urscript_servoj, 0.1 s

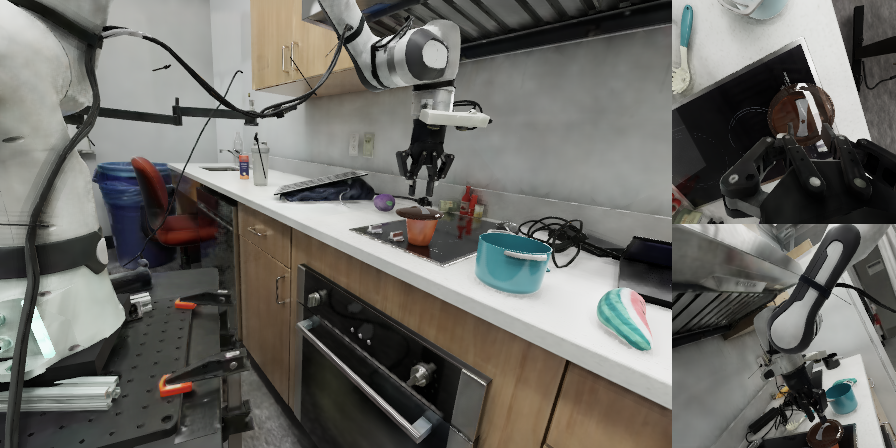R joints -1 27 13 -98 -8 123 -66, 653 114 129, -1 -1 -100, -99 16 1, 42. Camera 200 -465 233, 37 89 -26, 93 -37 5
servoj([-0.0232, 0.4644, 0.2292, -1.7070, -0.1350, 2.1540, -1.1528])
rq_move(134)

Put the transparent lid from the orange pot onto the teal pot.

servoj([-0.0337, 0.4821, 0.2347, -1.7163, -0.1354, 2.1844, -1.2105])
rq_move(135)
